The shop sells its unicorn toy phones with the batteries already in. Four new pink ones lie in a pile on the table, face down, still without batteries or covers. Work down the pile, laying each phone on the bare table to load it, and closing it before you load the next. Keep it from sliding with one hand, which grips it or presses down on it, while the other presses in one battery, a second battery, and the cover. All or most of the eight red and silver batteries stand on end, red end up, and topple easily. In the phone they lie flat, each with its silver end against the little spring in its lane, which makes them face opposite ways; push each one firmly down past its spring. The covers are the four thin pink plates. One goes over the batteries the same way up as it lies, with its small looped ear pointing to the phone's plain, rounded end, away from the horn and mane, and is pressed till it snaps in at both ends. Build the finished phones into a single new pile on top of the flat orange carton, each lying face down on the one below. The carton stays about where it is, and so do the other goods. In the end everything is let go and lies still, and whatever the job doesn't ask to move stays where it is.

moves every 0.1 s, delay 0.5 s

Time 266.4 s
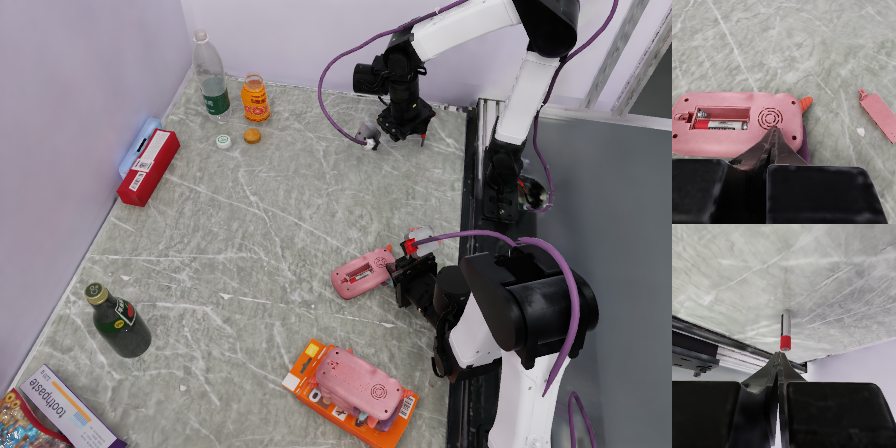C554 R549701457518598511442501582000 L525704376452523585587500549000

R502498499 L500505498
L500505498
L500505498
L500505498
L500505498
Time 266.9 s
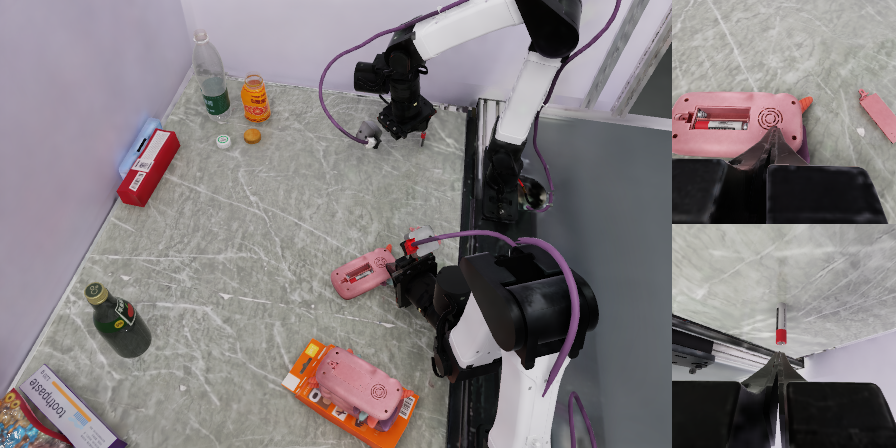C554 R549700459518597514441499581000 L525704376452523585587500549000

L500505498
R496503501500500502532 L500505498
R494506502500500503532 L500505498
R493512503500500503526 L500505498
R493518504501500503500 L500505498
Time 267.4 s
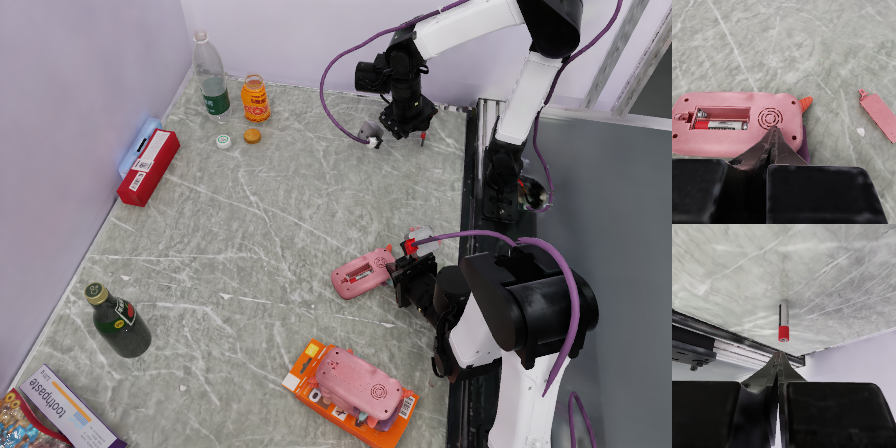C554 R550699459519597514441500581000 L525704376452523585587500549000

R496521503500499501500 L500505498
R499521502 L500505498
R500516502499500499500 L500505498
R501512501 L500505498
R500509501 L500505498
R500508500 L500505498
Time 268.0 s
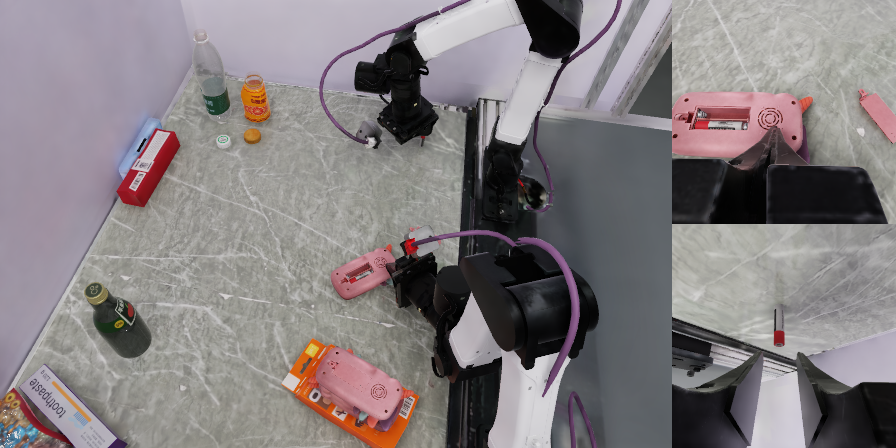C554 R549701459517597515442498581031 L525704376452523585587500549000

R499507500 L500505498
R499507500 L500505498
R500507500 L500505498
R500507500 L500505498
R500506500 L500505498
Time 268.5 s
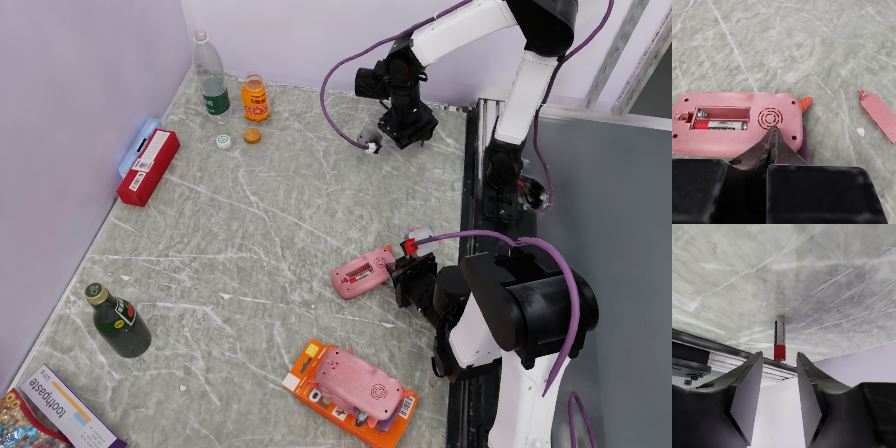C554 R550704460518597514442499581031 L525704376452523585587500549000

R499504500 L500505498
R499502500 L500505498
L500505498
L500505498
L500505498
L500505498
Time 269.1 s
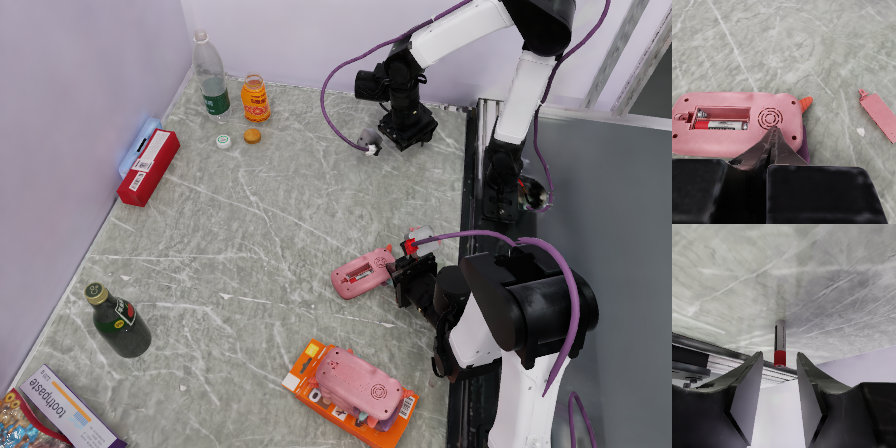C554 R550706460518597514441499581031 L525704376452523585587500549000

R500499499500500500469 L500505498
R500499499500500500469 L500505498
R500499499500500500481 L500505498
R500500499500500500492 L500505498
R500500499500500500492 L500505498
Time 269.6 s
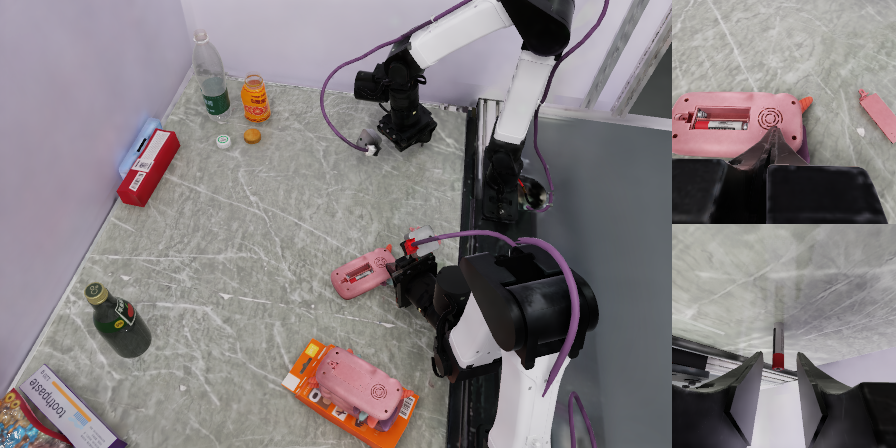C554 R550706460518597514441499581031 L525704376452523585587500549000

R500500499500500500492 L500505498
R503493497499500498492 L500505498
R506487495499500497492 L500505498
R502483489497502499492 L500505498
R495478483496504502492 L500505498
R478478465490506514492 L500505498
R466480448484508524492 L500505498
R460480432480509530492 L500505498
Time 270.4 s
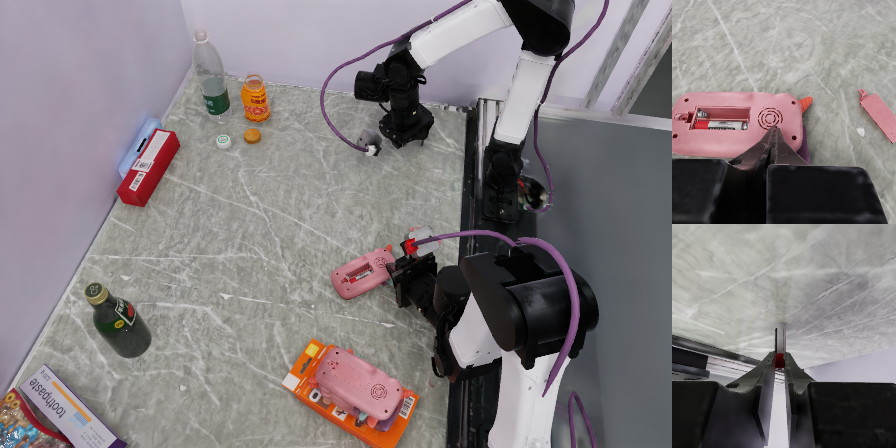C554 R550706460519597514441500581009 L525704376452523585587500549000

R456480424478510532492 L500505498
R453482420478510533492 L500505498
R452484420478510533492 L500505498
R450484420478510533492 L500505498
R446482421478510534492 L500505498
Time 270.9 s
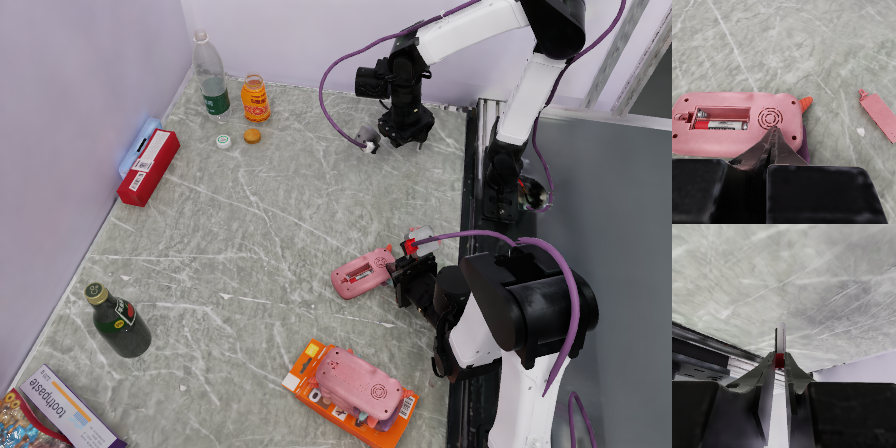C554 R546701450509599506443500582009 L525704376452523585587500549000

R445481420478510533492 L500505498
R445480419478509533492 L500505498
R447479421479508532492 L500505498
R448478423479508532492 L500505498
R452480431480507530492 L500505498
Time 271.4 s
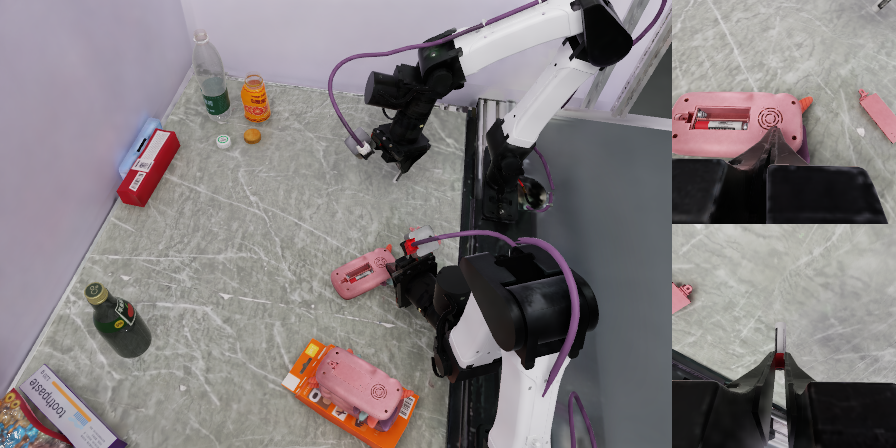C554 R532695422473595486447497585009 L525704376452523585587500549000

R457481437481507529492 L500505498
R464487449484506524492 L500505498
R469491456486505521492 L500505498
R474494467489504517492 L500505498
R480497475491503514492 L500505498
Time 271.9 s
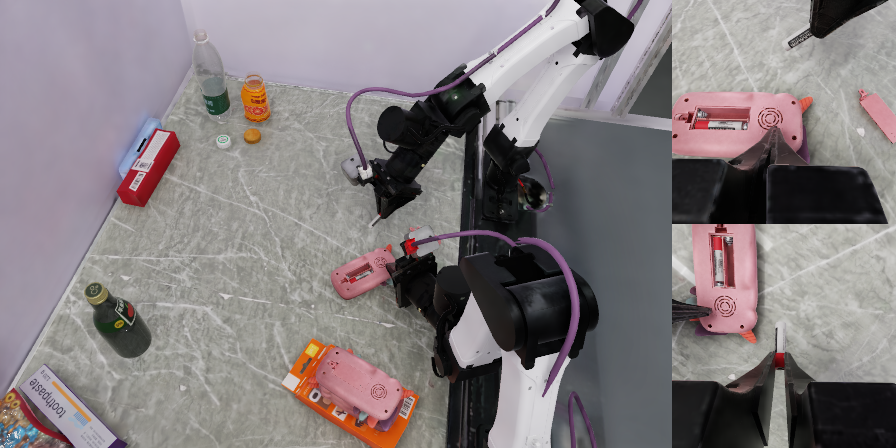C554 R520695393447579469448499586009 L525704376452523585587500549000

R485495482493503510492 L500505498
R489495487494502508492 L500505498
R490491490495502507492 L500505498
R491490492495502506492 L500505498
R490488492495502506492 L500505498
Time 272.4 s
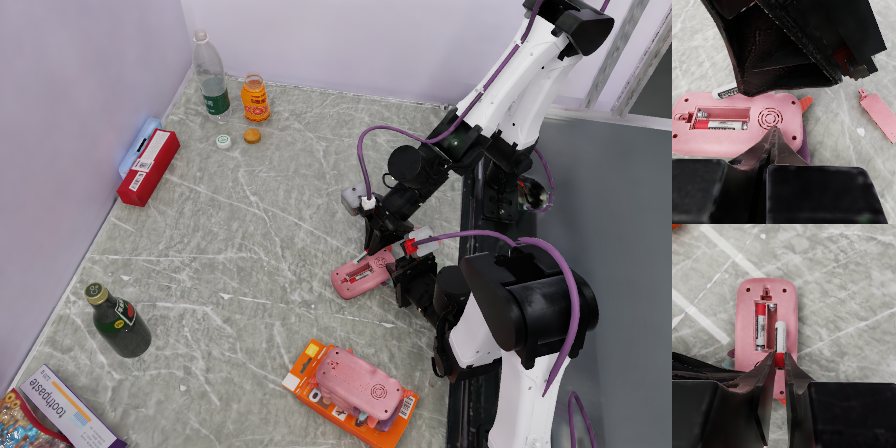C554 R514700378435566462449499586009 L525704376452523585587500549000

R490488493496502506492 L500505498
R491488493496502506492 L500505498
R491488493496502506492 L500505498
R492489493496502505492 L500505498
R493492495497501504492 L500505498
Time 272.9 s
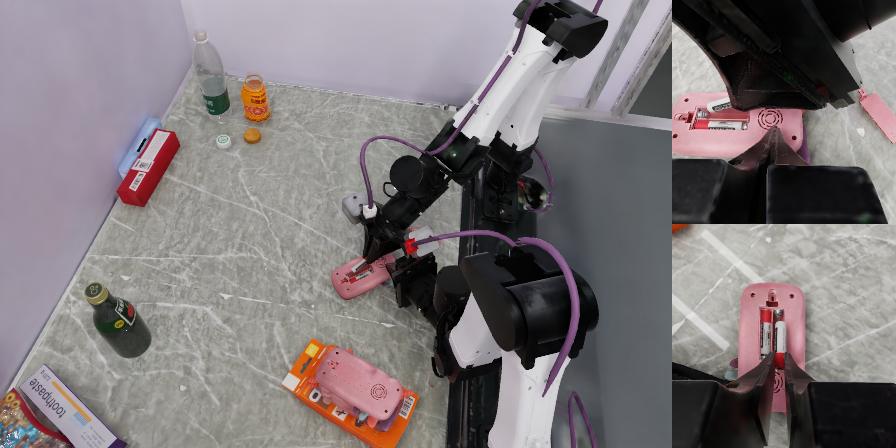C554 R513702376434564462449498586009 L525704376452523585587500549000

R495495497498501503492 L500505498
R497497498 L500505498
R499498499 L500505498
L500505498
L500505498
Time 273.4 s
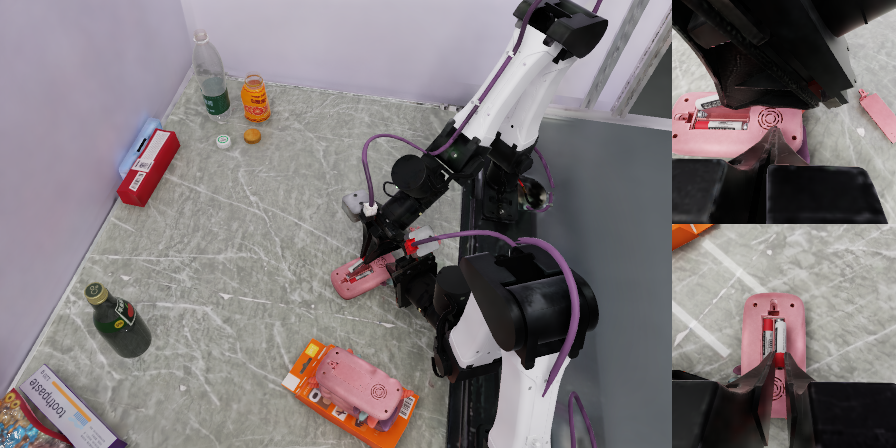C554 R512700375431561461450499587009 L525704376452523585587500549000

L500505498
R500501500 L500505498
R499501499499500500492 L500505498
R500504499 L500505498
R500506499 L500505498
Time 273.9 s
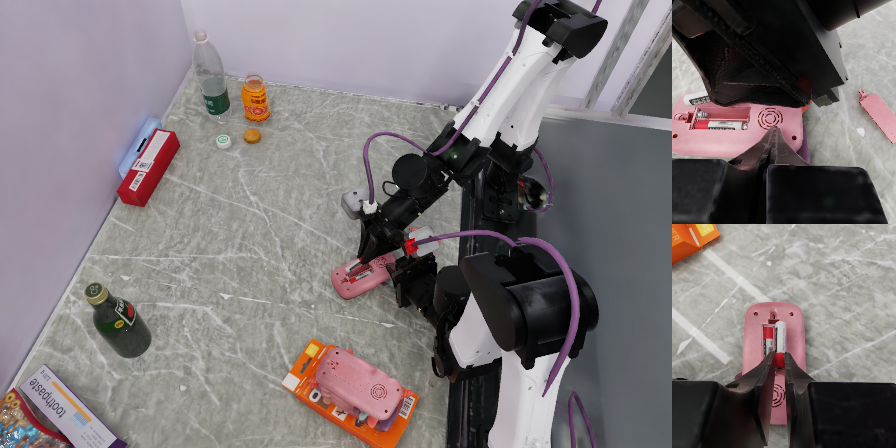C554 R511699374429559461451499587009 L525704376452523585587500549000

R501508499 L500505498
R503510500 L500505498
R503509501501500499492 L500505498
R503507502 L500505498
R501504502 L500505498
R501503501 L500505498
R501503501 L500505498
R501503502 L500505498
